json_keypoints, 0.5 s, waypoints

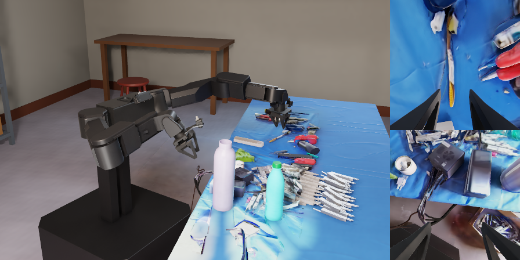R 551 -80 133, 54 28 -79, 46 -89 0, 67. L 624 562 74, 4 16 -99, 99 -16 1, 38. Base. Camera 1450 -1361 798, -54 77 -34, 82 57 0
{"right": {"points": [486.0, -114.3, 227.7, 531.2, -41.7, 133.1, 571.0, -118.6, 132.7]}, "left": {"points": [619.4, 542.4, 192.2, 652.6, 557.1, 74.2, 595.1, 566.3, 73.5]}, "base": [0.0, 0.0, 0.000]}

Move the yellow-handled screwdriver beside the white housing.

{"right": {"points": [487.2, -114.5, 228.0, 531.7, -41.3, 133.2, 571.6, -119.9, 132.1]}, "left": {"points": [617.1, 553.6, 167.2, 650.6, 568.1, 49.3, 593.8, 577.5, 48.4]}}
